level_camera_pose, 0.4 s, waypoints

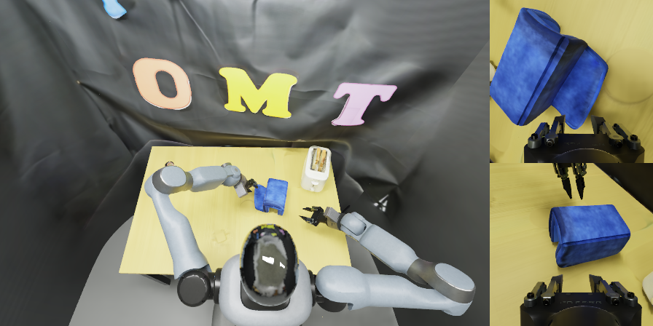R 265 1236 473, -54 71 45, 49 -17 85, 39. L 25 1279 630, 39 90 21, -84 44 -31, 39. Camera 1371, -2 85 53, 100 2 0
R566809368446571545549483585039 L506820407539590521416544469039

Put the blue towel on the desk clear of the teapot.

R566807362447571546553485584040 L506824405525586544403524507040
